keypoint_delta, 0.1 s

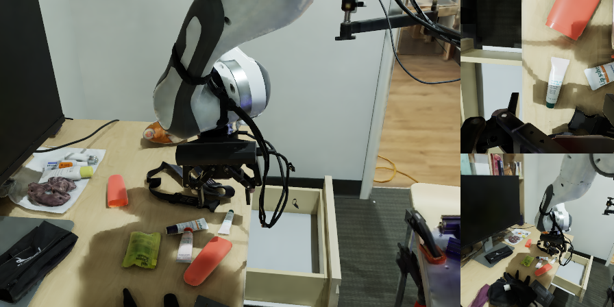R -10 577 774, 8 100 -3, -99 8 9, 88. Camera 631, 0 51 86, 100 0 0

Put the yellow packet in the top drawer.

R465497479500501505499500500
